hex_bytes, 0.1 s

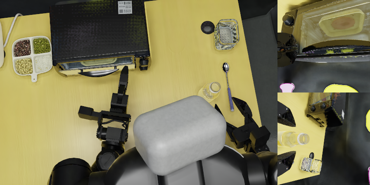R 295 1127 169, -34 42 84, 93 0 37, 59. L -46 1156 295, 14 26 96, 4 -97 26, 0. Camera 1339, 0 98 18, 100 0 0

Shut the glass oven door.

8008008008008008005A880580D81A800800800FFF
